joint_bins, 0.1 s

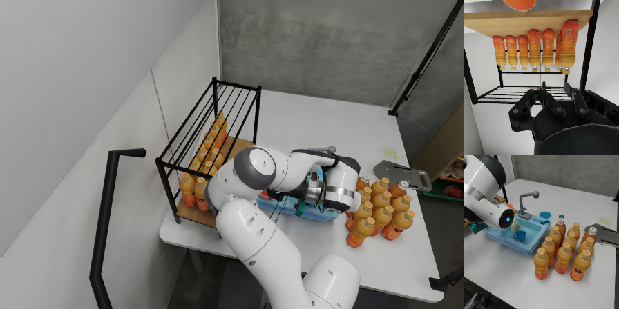R joints 58 64 -72 -144 121 43 -150, 454 136 317, 23 97 -10, -97 23 1, 52. Camera -149 173 1152, 65 9 -76, 13 -99 0

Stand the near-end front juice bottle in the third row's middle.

135 128 128 131 124 127 127 150
